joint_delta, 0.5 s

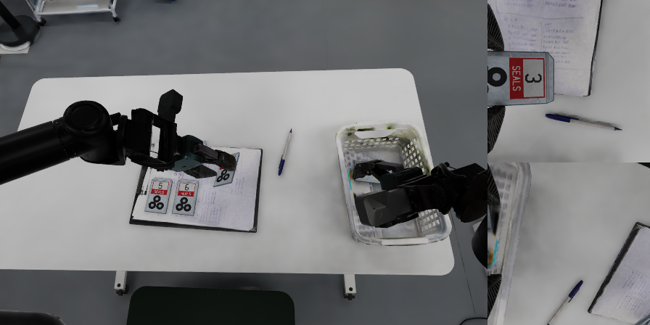R joints -61 -97 81 -105 -4 -17 45, 379 -406 137, 27 34 -90, 89 27 36, 71. L joints -75 23 -93 -76 153 30 40, 452 -104 87, 4 -55 -84, 2 -84 55, 57. Camera 133 -214 858, 41 8 -91, 3 -100 -7

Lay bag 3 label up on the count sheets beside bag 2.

R490576478562547577629501 L473455470496454440584485
